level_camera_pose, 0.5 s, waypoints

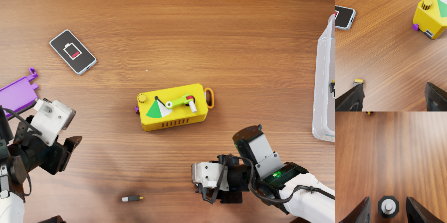R 88 876 113, -71 70 0, -2 -2 100, 33. L -202 754 201, 34 76 55, 85 1 -53, 58. Camera 906, 1 95 31, 100 -1 0
R522719278429570500498498600033 L450688300534576555585501447058

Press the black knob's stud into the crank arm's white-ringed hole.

R522719278429571500499499600029
